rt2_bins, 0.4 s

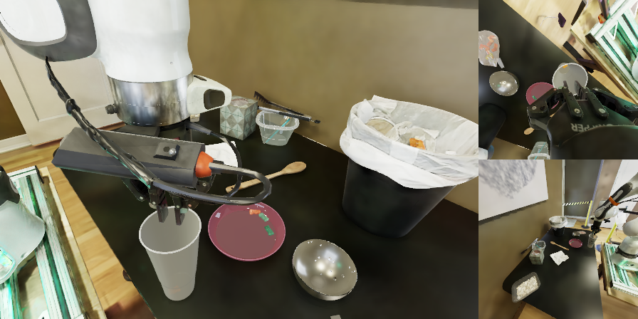R 237 -216 204, 0 0 -100, -64 76 0, 23. Camera 127 -486 497, 56 62 -56, 76 -65 5

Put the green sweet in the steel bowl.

0 173 129 135 128 127 150 190
